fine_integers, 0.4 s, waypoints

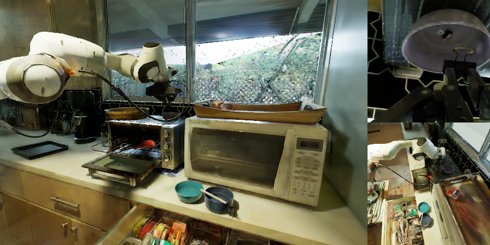R 868 -26 353, 61 19 -77, -33 94 -3, 17. Camera 37 -594 433, 86 48 -18, 49 -87 0
86846,-2644,35349,-4263,24136,1112,1723

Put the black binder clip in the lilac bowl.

89165,-2632,32768,-4055,23988,1450,45
